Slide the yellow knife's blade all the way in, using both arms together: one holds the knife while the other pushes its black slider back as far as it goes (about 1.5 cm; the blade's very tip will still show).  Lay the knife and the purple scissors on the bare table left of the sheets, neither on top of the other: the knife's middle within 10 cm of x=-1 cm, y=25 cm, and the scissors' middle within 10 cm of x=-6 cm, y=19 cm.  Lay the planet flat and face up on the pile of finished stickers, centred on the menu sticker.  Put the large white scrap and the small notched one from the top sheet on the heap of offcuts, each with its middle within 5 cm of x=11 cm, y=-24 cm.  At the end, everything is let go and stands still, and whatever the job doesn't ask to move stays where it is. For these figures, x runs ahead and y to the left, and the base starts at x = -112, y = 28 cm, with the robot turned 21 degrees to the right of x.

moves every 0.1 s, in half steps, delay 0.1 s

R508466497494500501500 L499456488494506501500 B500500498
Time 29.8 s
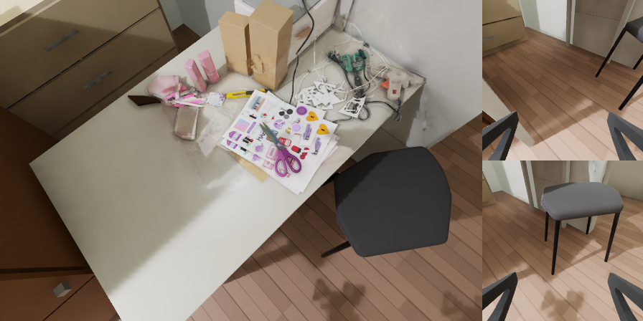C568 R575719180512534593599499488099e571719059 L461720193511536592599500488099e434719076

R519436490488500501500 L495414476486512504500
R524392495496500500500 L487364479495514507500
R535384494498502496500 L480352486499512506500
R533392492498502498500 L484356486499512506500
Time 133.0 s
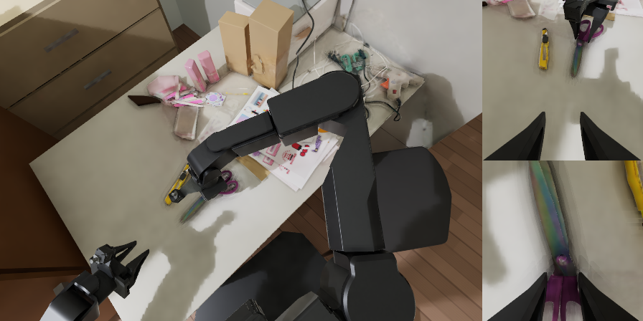C568 R456676296490599488445504583034e532601321 L418656258540562568586500449038e368629154

R500508500
R501508498500500500517
R501506498498500499517
R501504496497500500515
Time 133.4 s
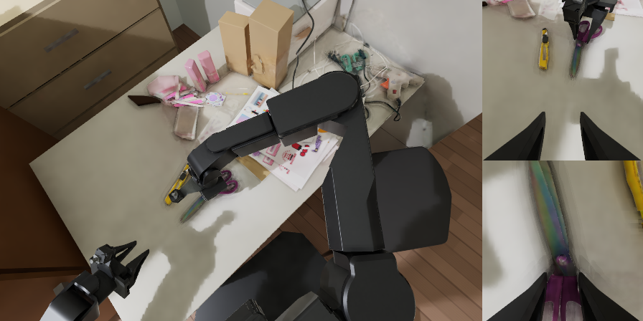C568 R456676297489599489445504583046e531601321 L418656258540562568586500449038e368629154

R500504497
R501504496
R501504496
R500502497
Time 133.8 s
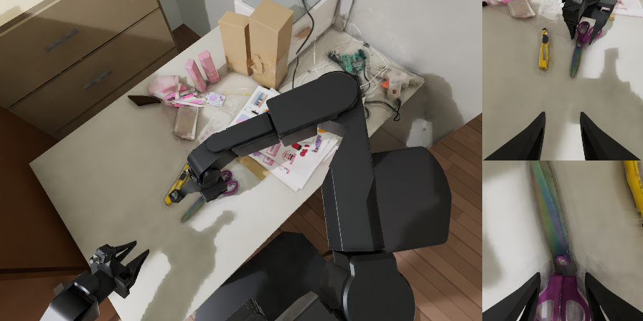C568 R456677296489599488445504583048e531601321 L418656258540562568586500449038e368629154

hold
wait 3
R501468498
R504438498
R516414492
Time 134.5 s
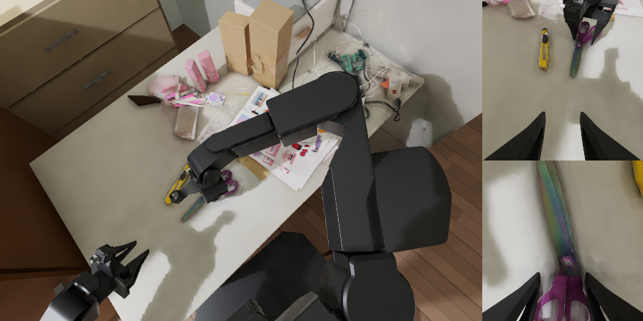C568 R457674295492599486445508583048e533599321 L418656258540562568586500449038e368629154

R527400478504498505500
R547404465
R556406460
R538440473
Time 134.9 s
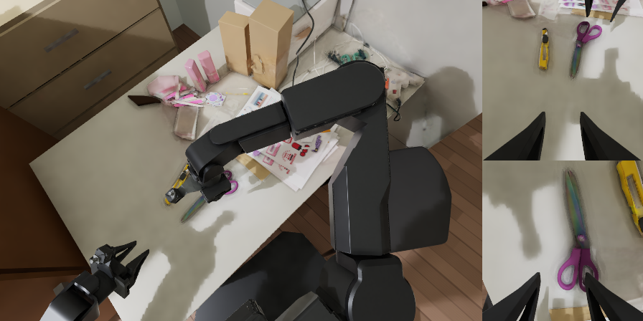C568 R464656290492599486446507584048e539591317 L418656258540562568586500449038e368629154

R516476489505498504500e521480489
R505500496e504490495
R507500498
R507496498
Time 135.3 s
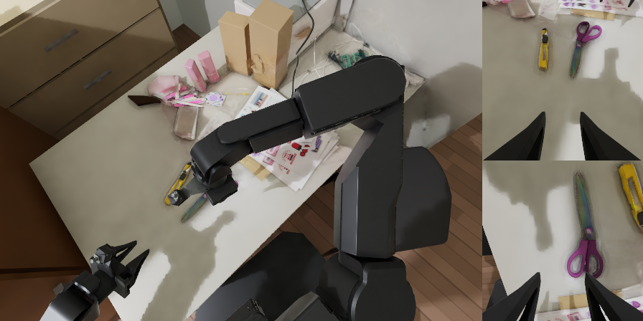C568 R465653289490599487446505584048e544588316 L418656258540562568586500449038e368629154

R507496498
R505498496
R503500500
hold
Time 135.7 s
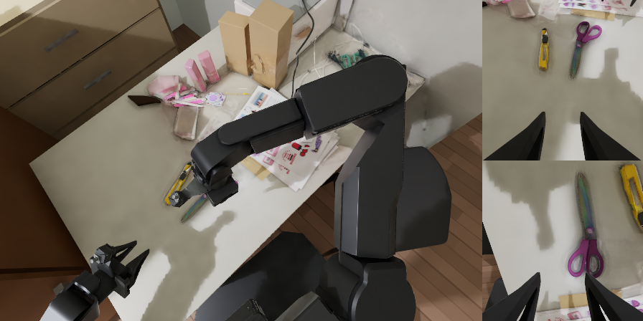C568 R466652289490599488445505583048e544587315 L418656258540562568586500449038e368629154

hold
hold
hold
hold
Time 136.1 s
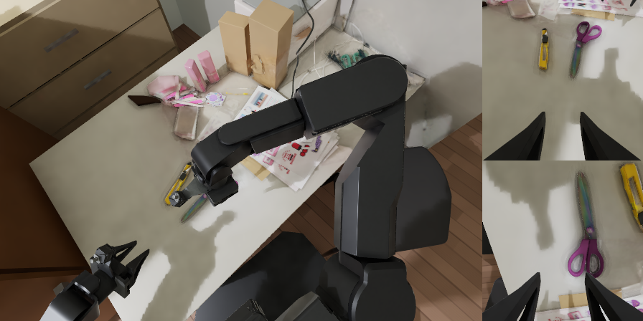C568 R466652289490599488445505583048e544587315 L418656258540562568586500449038e368629154

hold
hold
hold
hold
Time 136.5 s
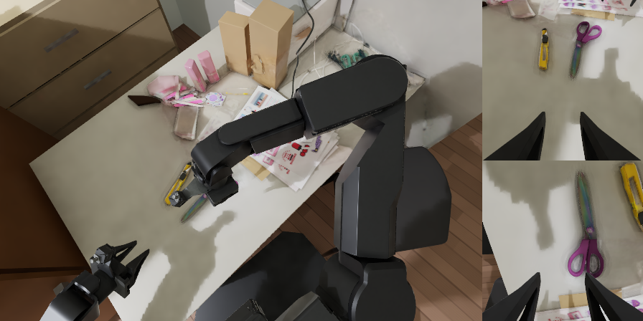C568 R466652289490599488445505583048e544587315 L418656258540562568586500449038e368629154

hold
hold
hold
hold
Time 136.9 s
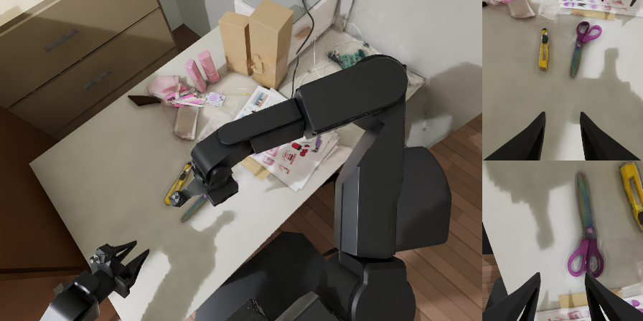C568 R466652289490599488445505583048e544587315 L418656258540562568586500449038e368629154

done
